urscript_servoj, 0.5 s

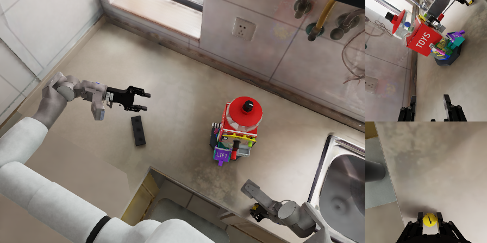R joints 74 70 -96 -125 38 55 33, 303 -182 14, 7 25 -96, 96 -26 0, 23. L joints -122 90 136 -81 -44 -60 -52, 412 349 235, 38 -87 -30, -62 0 -78, 47. Camera 99 26 1024, 36 19 -91, 47 -88 0
servoj([1.2929, 1.2259, -1.6801, -2.1755, 0.6680, 0.9528, 0.5822]) # right
rq_move(173) # right
servoj([-2.1369, 1.5775, 2.3778, -1.4094, -0.7625, -1.0545, -0.9136]) # left
rq_move(85) # left

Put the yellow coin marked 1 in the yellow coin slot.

servoj([1.3588, 1.2489, -1.6524, -2.2130, 0.6764, 1.0007, 0.6534]) # right
rq_move(255) # right
rq_move(83) # left
